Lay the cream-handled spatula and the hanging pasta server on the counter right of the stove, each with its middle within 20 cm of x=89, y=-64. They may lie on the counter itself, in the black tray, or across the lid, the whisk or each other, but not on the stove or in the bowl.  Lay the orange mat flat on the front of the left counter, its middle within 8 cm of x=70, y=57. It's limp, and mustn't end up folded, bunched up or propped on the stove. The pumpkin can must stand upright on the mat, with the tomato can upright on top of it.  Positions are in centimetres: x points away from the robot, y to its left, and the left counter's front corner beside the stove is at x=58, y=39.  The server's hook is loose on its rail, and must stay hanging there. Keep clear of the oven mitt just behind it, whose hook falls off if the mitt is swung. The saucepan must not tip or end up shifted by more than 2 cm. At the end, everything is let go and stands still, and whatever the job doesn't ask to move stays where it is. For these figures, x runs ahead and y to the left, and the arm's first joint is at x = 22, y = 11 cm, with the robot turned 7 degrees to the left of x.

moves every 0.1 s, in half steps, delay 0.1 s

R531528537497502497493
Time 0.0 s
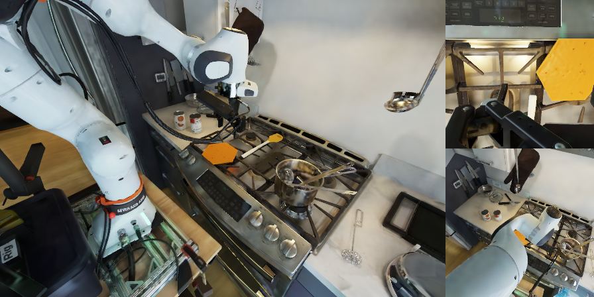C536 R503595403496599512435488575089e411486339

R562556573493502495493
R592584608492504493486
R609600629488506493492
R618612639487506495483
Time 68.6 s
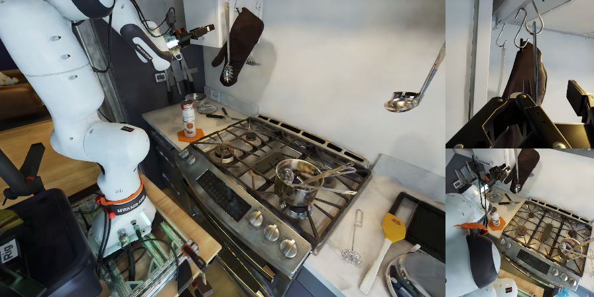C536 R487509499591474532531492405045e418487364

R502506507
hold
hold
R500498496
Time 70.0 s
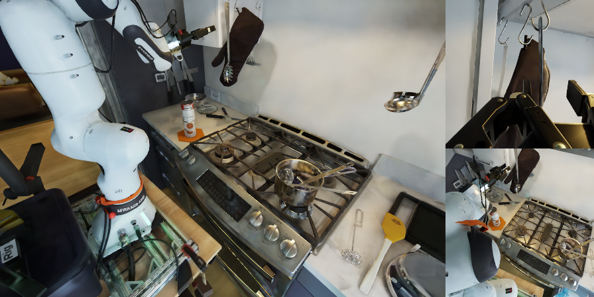C536 R490509500591474531530492405045e419487367

R589488541500498500490
R590488549498496499492
R584488554
R569490550
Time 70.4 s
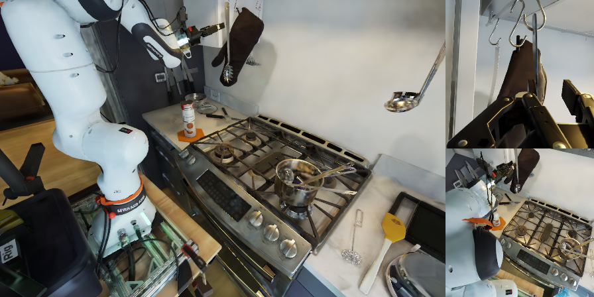C536 R502506502592475530529492405035e421488369

R553492546
R533496538
R518500532
R509502527499494497466
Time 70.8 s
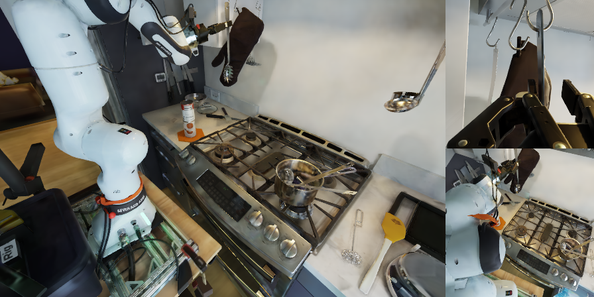C536 R508505505592475530529492405034e423489373

R506504524499494497466
R506504517498496499469
R505504510500498500479
R500502506500498500488
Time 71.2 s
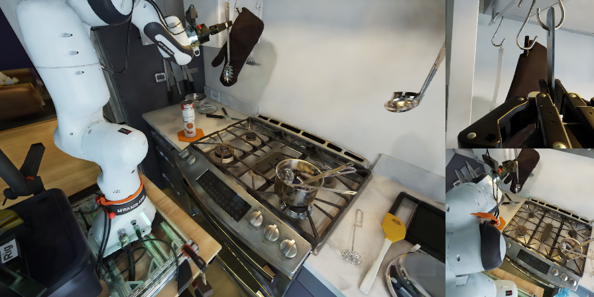C536 R509505507591474532530491405003e423489374

hold
R496500500
R496500499
hold
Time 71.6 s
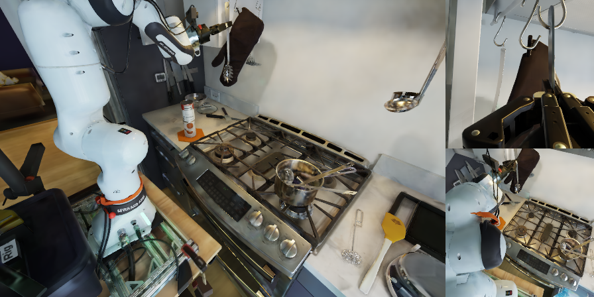C536 R509505508591474532531491405003e424489375

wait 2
R500500496
R496500499502488507498
R492500499503474514498
R487500499503462520498
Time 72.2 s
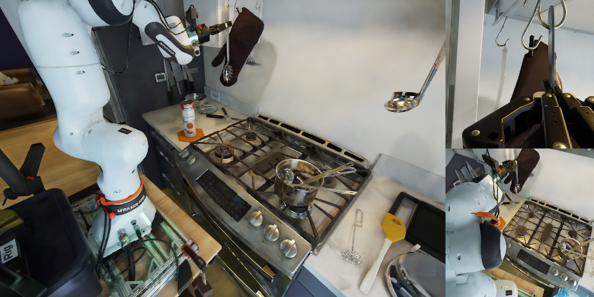C536 R509505509590475535534492406003e423489374

R486500492502458522498
R485500484502458524498
R482498480504458523498
R475494482506470530498
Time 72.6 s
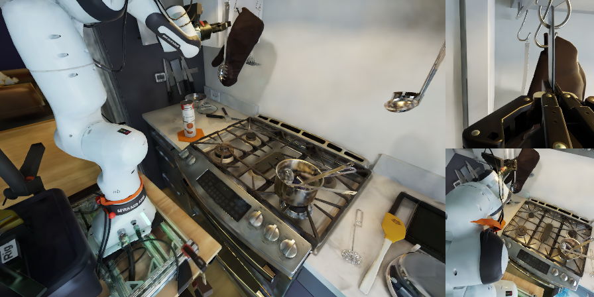C536 R507506512582486556556499417003e423487367

R470492484507482537498
R465490491510496542498
R464486499513504545498
R466482511514508542498
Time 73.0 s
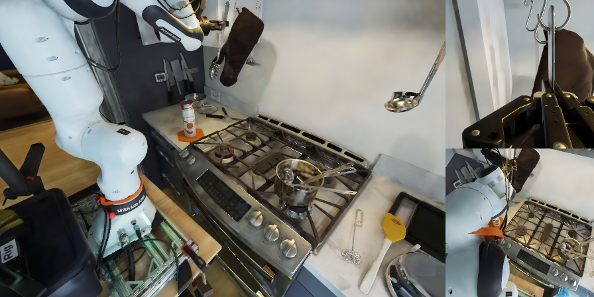C536 R504505510579499561561515422003e422486362

R465482519515510538498
R468480522519512533498
R474480524521514529498
R482476525519516524498
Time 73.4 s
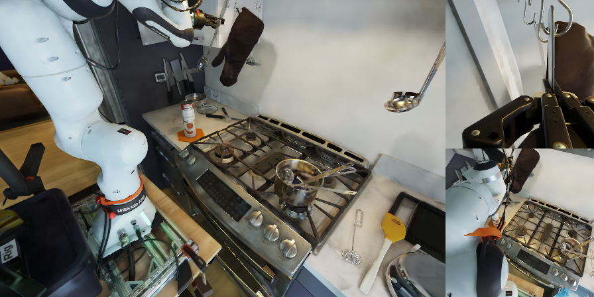C536 R498502512581508559554533422003e422486362

R486476525517514522498
R489472524513512516498
R488472519508510512498
R487478512505508508498
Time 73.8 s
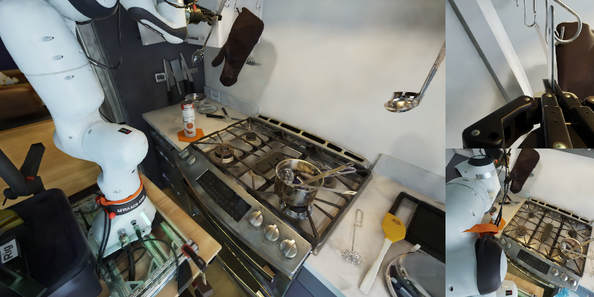C536 R496499515582510556548542423003e421487364

R484486509502506505498
R481494506499506504498
R486498503497506503498
R491498501497506503498
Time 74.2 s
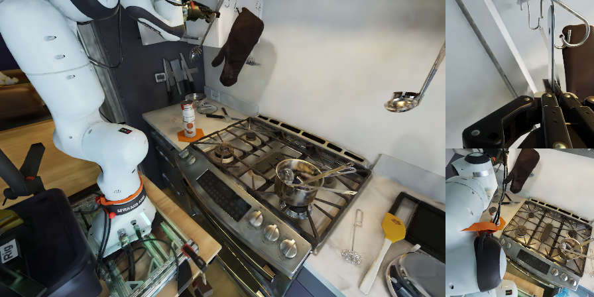C536 R494497516582510556547545424003e421487365

R496498500497506501498
R498498499497506501498
R498500499497506501498
hold
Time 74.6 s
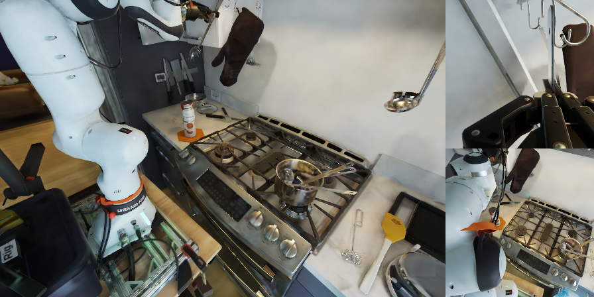C536 R493497516583511555546544423003e421487365

hold
hold
R504500500
R505500498
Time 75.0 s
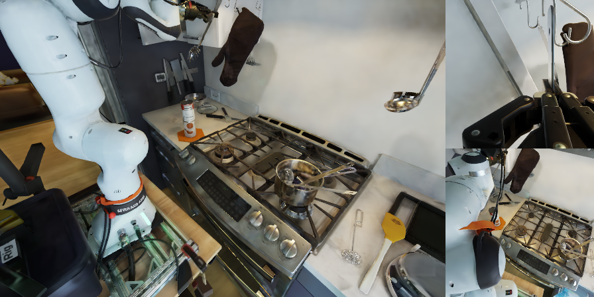C536 R493497516583511554544544422003e421487365

R503500499
hold
hold
hold
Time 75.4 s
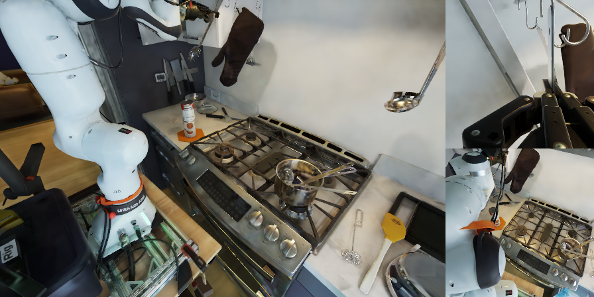C536 R493497516584511554544544422003e420487363

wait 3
R474514460
R447530420501500503498
R431548371504506506498
R425560332507512509498
R440570299513524518498
R457580282516532525498
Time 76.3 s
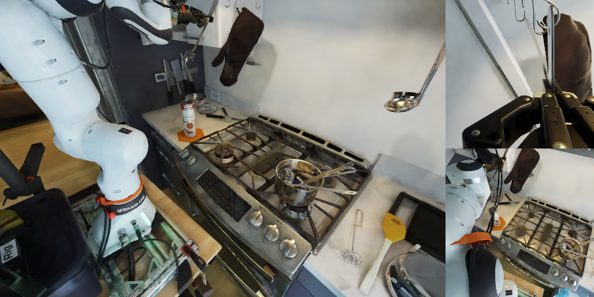C536 R485502505585513551541546421003e417486355

R484588271521542534498
R505594269524550539498
R522596269529556541498
R530596274531560542498
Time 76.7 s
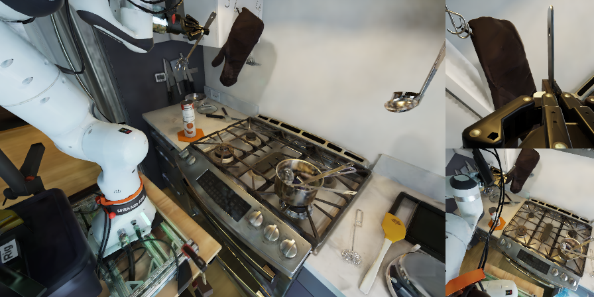C536 R484516472591527531510558419003e410487334

R538596281535564543498
R548594285539568543498
R557592295542572542498
R563590301544574540498
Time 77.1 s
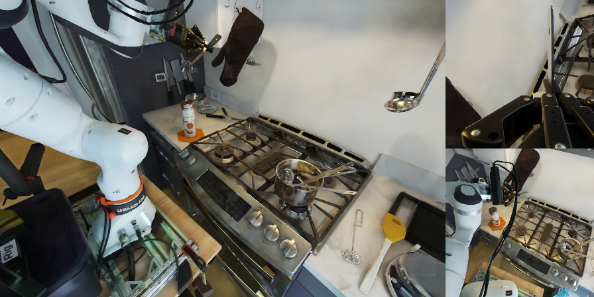C536 R491529442589545505470568433003e406490323

R566588311545576539498
R567586320546578537498
R568584327547578535498
R568582333547580533498
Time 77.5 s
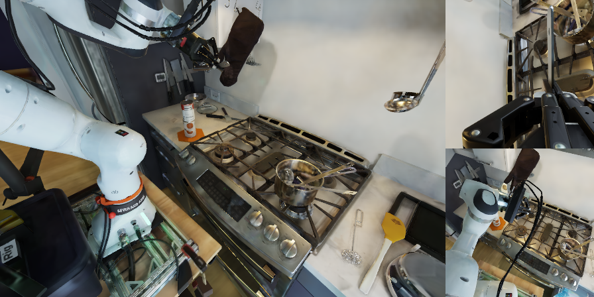C536 R500539419578561485439569462003e403493318

R568580338546580530498
R569580340547582529498
R570578345546582526498
R571576352545584523498
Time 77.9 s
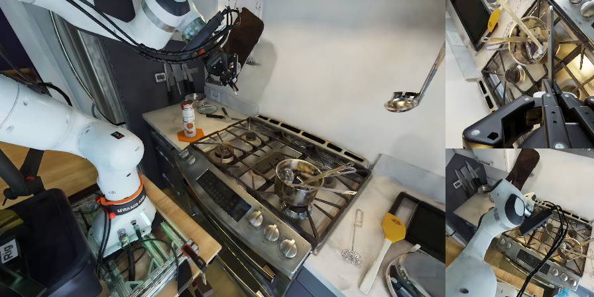C536 R512550394558577472421561506003e401493317

R577572360545584522498
R585570367546586520498
R596570367544586519498
R603570366543586516498
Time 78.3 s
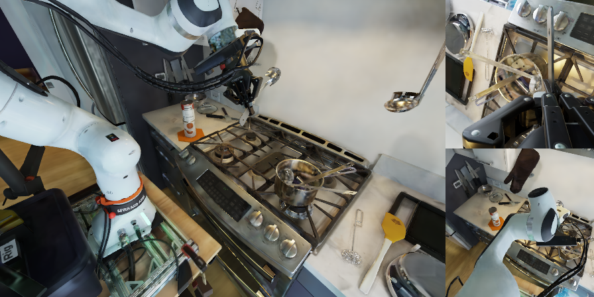C536 R522560371535589472426545551003e402492319

R612572359541588516498
R619572355539588515498
R627572352536586514498
R635570348532584510498
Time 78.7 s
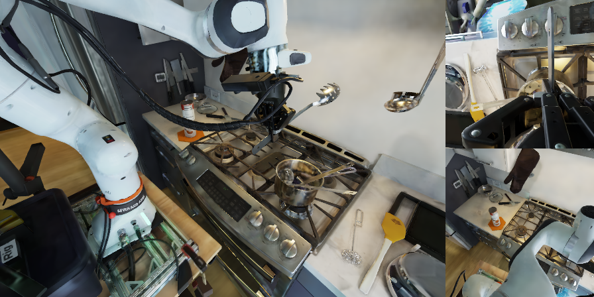C536 R536570350516597484453522585003e412489327

R643572349524572509498
R650572347519562507498
R656576348509544505498
R664580346500530506498
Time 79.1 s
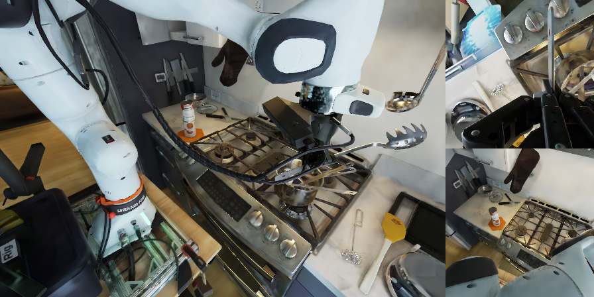C536 R555581327508600505491496599003e435489343

R668592346490512505498
R663608348486500510498
R655628364487488512498
R650632377489482511498
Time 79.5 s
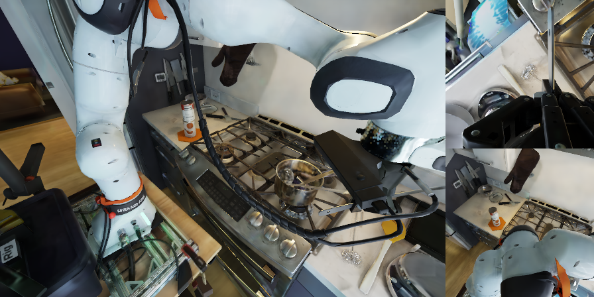C536 R575590308510599504497497600003e462500357

R634642406492476510498
R621648429495474509498
R600656461495472509498
R586660483496472509498
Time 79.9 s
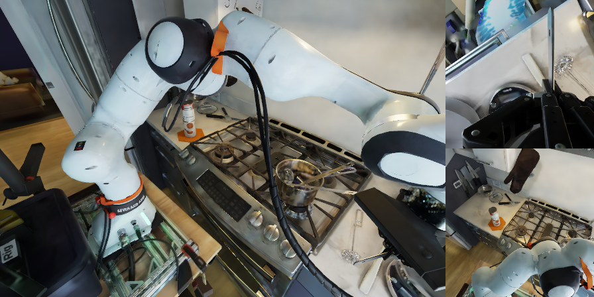C536 R594617294506600502485499599003e486525349

R572658497495474509498
R563652503495476509498
R547624501495480509498
R536600496495484509498
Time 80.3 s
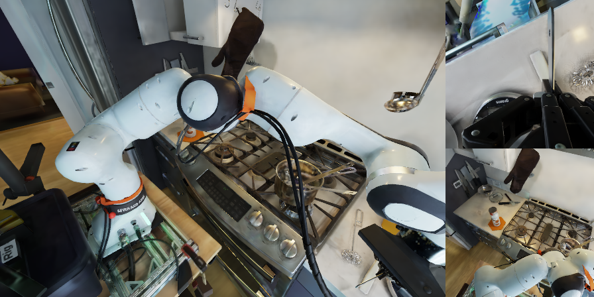C536 R601639295502600502475498597003e494543343

R524568492495490509498
R517546489493492506498
R513520488494496504498
R510502491494498504498
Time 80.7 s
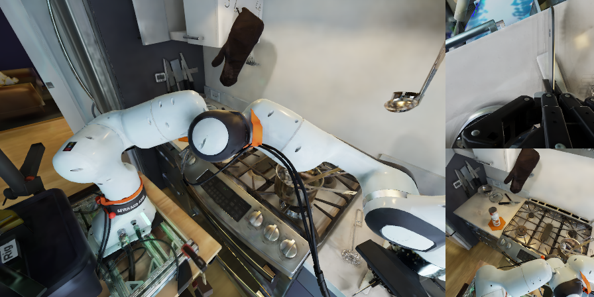C536 R604653294499600502469498595003e497558338

R505494493494500504498
R502492494494500504498
R501492496494502504498
R500490496494502504498
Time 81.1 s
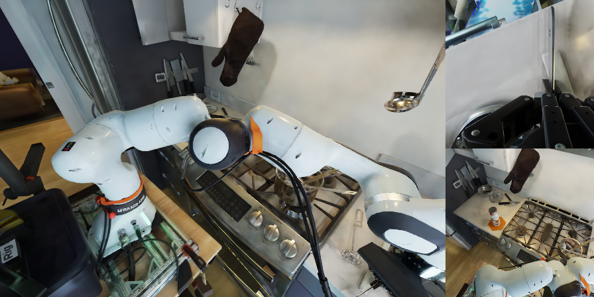C536 R605653295498600502468497595003e497561337

R498492493493502502498
R498494493
R498498495
hold
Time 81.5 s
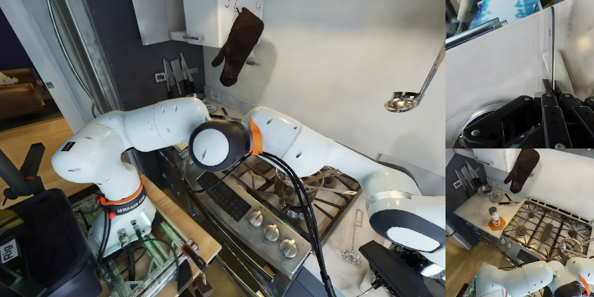C536 R605653294497600500469499595003e497561336

hold
hold
R499498502500500500520
R499498502500500500520
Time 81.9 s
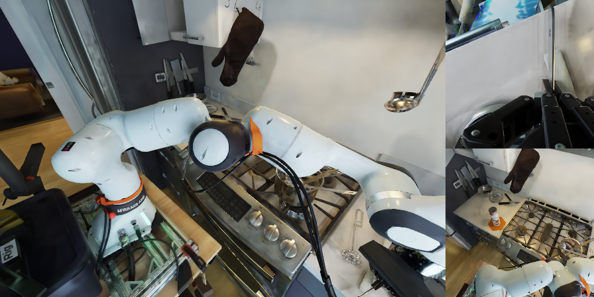C536 R605653294497600499469500595004e497561336

R498498499500500500518
R498498499500500500508
hold
R496500500
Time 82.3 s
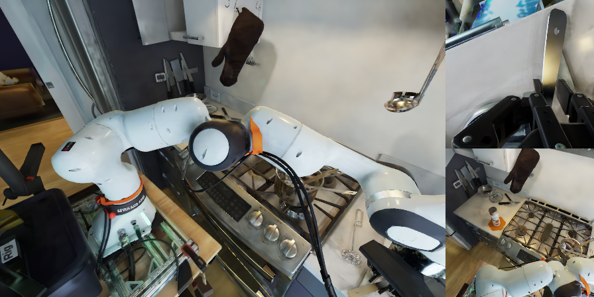C536 R605652294497600499469500595023e497561336

R494470500
R494442500
R486408492501504498514
R475386486503506499514
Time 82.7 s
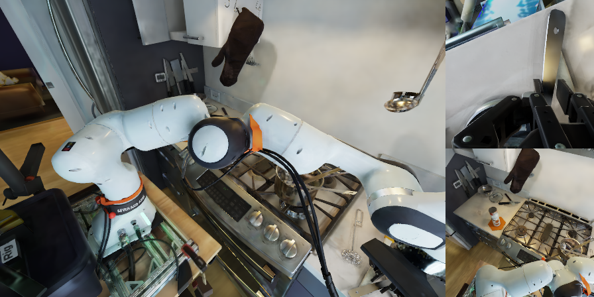C536 R606647293499600498469501595026e497556337

R457384477503510497532
R444392472506514496523
R435406469506514496540
R433416468505514493535
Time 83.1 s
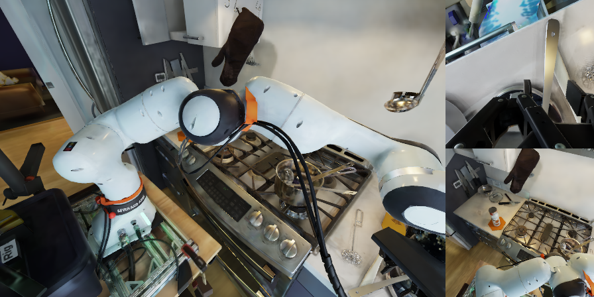C536 R603632289501600499475501597048e495545340

R440432473505512493537
R448444480505508493528
R465466491504504495520
R479482498503500497511
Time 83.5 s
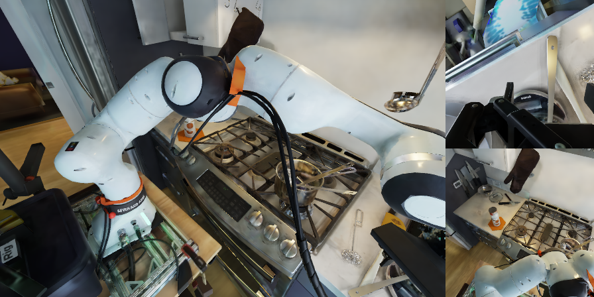C536 R595621284504600501483500599087e490532342

R489494500
hold
hold
R502496494
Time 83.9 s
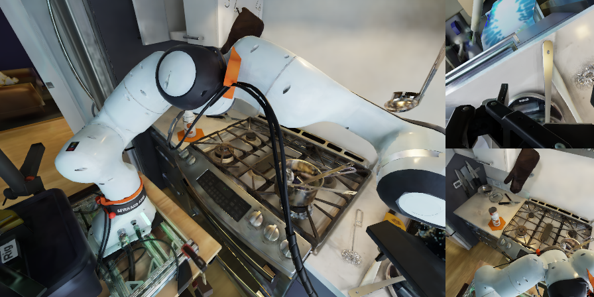C536 R593620285504600501484499599089e489529343

R504494495
R503494497
R503496499
hold
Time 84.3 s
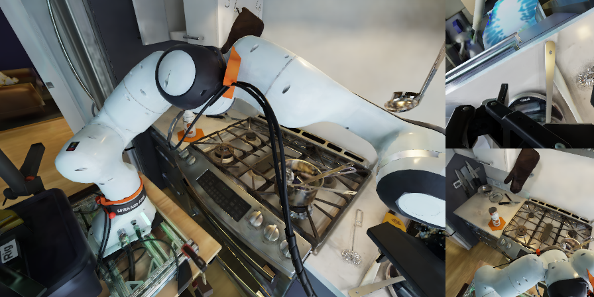C536 R593620284505600501482500598089e489529343

hold
R503502503
R503502503
hold
hold
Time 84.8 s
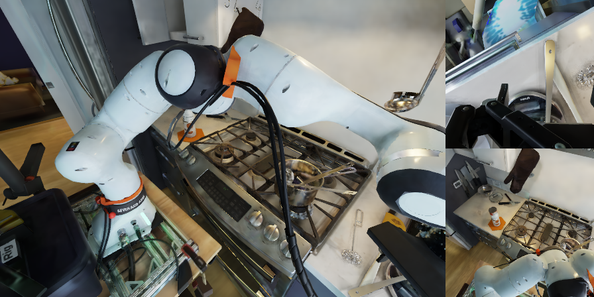C536 R594620284505600501482500598089e489529343

hold
hold
hold
hold
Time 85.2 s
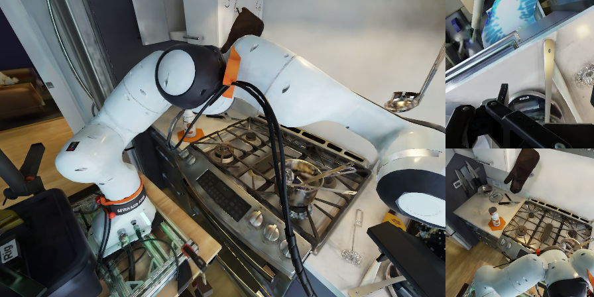C536 R594620284505600502482499598089e489529343

hold
hold
hold
hold
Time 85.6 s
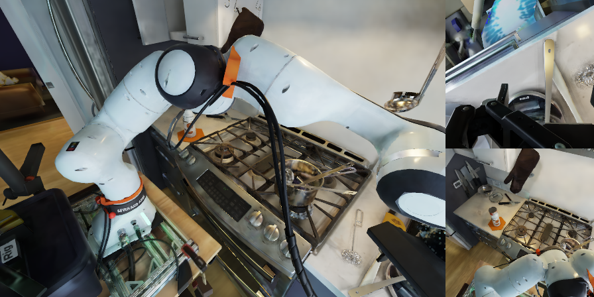C536 R594620284505600501482499598089e489529343

hold
hold
hold
hold
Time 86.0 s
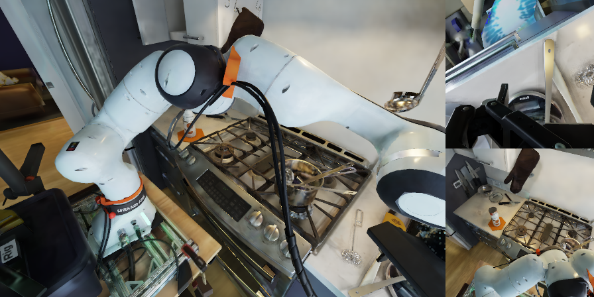C536 R594620284505600501482499598089e489529343

hold
hold
hold
hold
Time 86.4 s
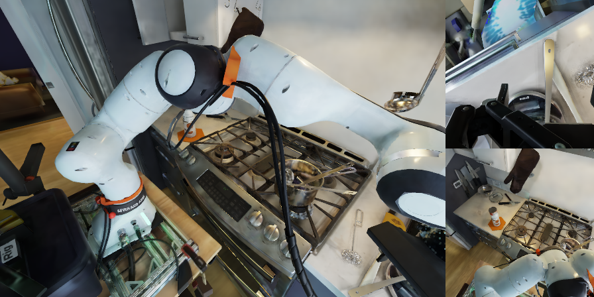C536 R594620284505600501482499598089e489529343

done
